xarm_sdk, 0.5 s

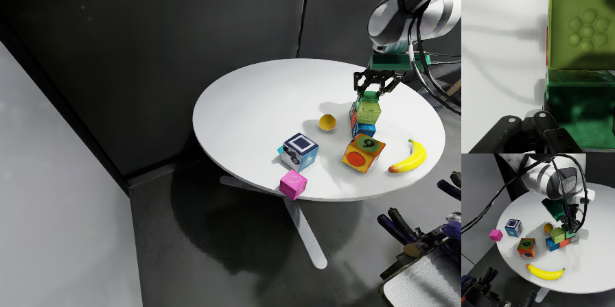R 614 -170 99, -2 0 -100, 66 75 -1, 48. Camera 217 516 524, 66 -24 -71, -42 -90 -8
arm.set_servo_cartesian([613.7, -169.5, 99.1, -179.3, -0.7, 138.9])
arm.set_gripper_position(462)

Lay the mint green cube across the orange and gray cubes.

arm.set_servo_cartesian([611.9, -168.0, 92.1, -179.5, -0.2, 138.6])
arm.set_gripper_position(76)
